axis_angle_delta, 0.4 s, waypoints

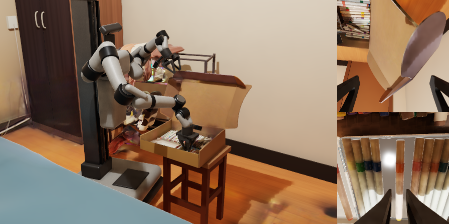R 449 -102 35, 0 3 -100, 96 -29 0, 18. L 279 236 358, 57 -3 -82, 4 100 -1, 89. Camera 894 -1666 829, -31 89 -34, 94 33 0

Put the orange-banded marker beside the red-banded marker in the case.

right position: 0.0 0.2 -0.9; rotation: -0.96 0.23 -0.13 0.3; gripper: 1.9
